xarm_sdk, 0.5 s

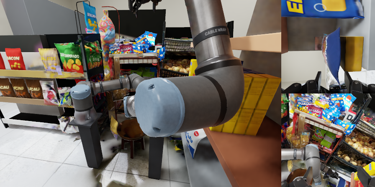R 50 -157 1084, 81 7 -59, 32 -89 32, 87. L 396 -422 334, -4 -99 -15, 1 15 -99, 48. Camera -631 -252 940, 91 16 -38, 17 -98 0
right.set_servo_cartesian([50.5, -156.9, 1084.3, 151.2, -47.8, 41.8])
right.set_gripper_position(845)
left.set_servo_cartesian([396.0, -422.3, 334.0, -98.7, 0.2, 177.8])
left.set_gripper_position(464)

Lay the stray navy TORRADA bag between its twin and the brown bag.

right.set_servo_cartesian([50.6, -156.9, 1084.4, 151.1, -47.9, 41.8])
right.set_gripper_position(846)
left.set_servo_cartesian([390.3, -416.1, 314.7, -97.9, 0.3, 177.2])
left.set_gripper_position(462)
